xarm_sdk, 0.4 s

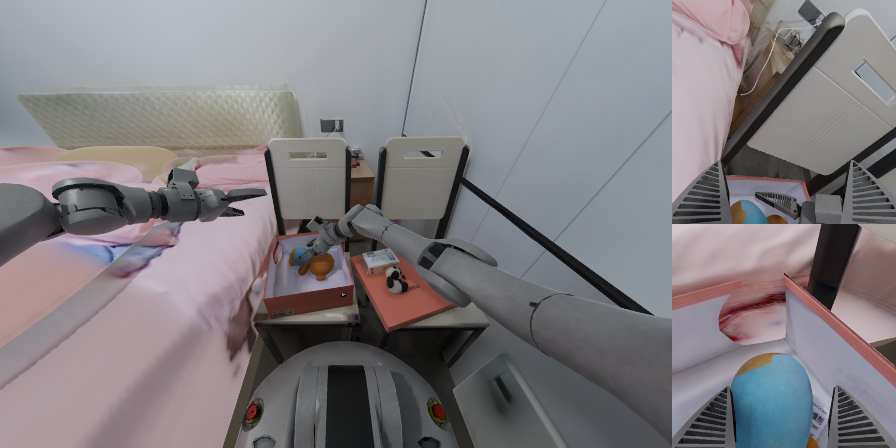R 640 168 58, 24 66 -71, 94 -34 0, 96. L 590 304 339, 78 -44 -44, -8 -77 63, 119. Base. Camera 44 24 653, 81 0 -59, 0 -100 0
right.set_servo_cartesian([639.6, 168.4, 57.8, -180.0, -44.7, 70.1])
right.set_gripper_position(682)
left.set_servo_cartesian([590.0, 303.8, 338.9, 124.8, -39.5, 36.9])
left.set_gripper_position(844)
base.move(0.0, 0.0, 0.0)

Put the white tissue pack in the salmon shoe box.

right.set_servo_cartesian([639.4, 167.7, 70.7, -181.2, -45.7, 71.5])
right.set_gripper_position(694)
left.set_servo_cartesian([590.1, 304.3, 338.0, 125.1, -39.6, 36.7])
base.move(-0.2, -0.1, 0.0)
